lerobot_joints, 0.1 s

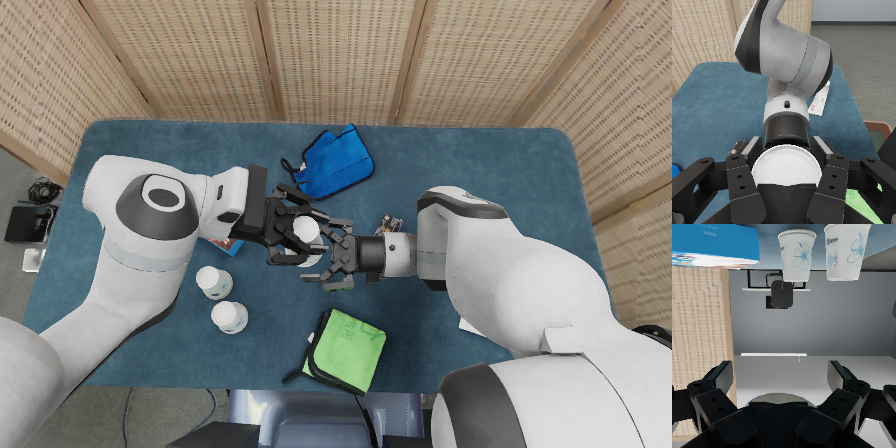R joints 18 30 -11 -130 96 86 -24, 452 61 175, -8 100 0, -100 -8 -1, 85. L joints -6 -7 0 -140 -71 117 80, 458 29 289, 5 -85 -52, -100 -7 2, 46. Camera 251 -3 873, 36 1 -93, 8 -100 2
{"right_j1.pos": 18.1, "right_j2.pos": 29.6, "right_j3.pos": -11.4, "right_j4.pos": -129.7, "right_j5.pos": 95.9, "right_j6.pos": 86.1, "right_j7.pos": -23.5, "right_grip.pos": 100, "left_j1.pos": -6.0, "left_j2.pos": -7.0, "left_j3.pos": 0.4, "left_j4.pos": -140.5, "left_j5.pos": -71.2, "left_j6.pos": 116.7, "left_j7.pos": 80.4, "left_grip.pos": 54}

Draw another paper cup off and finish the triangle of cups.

{"right_j1.pos": 18.1, "right_j2.pos": 29.6, "right_j3.pos": -11.4, "right_j4.pos": -129.7, "right_j5.pos": 95.9, "right_j6.pos": 86.1, "right_j7.pos": -23.5, "right_grip.pos": 100, "left_j1.pos": -6.4, "left_j2.pos": -5.7, "left_j3.pos": 0.3, "left_j4.pos": -141.2, "left_j5.pos": -74.0, "left_j6.pos": 117.7, "left_j7.pos": 83.8, "left_grip.pos": 54}
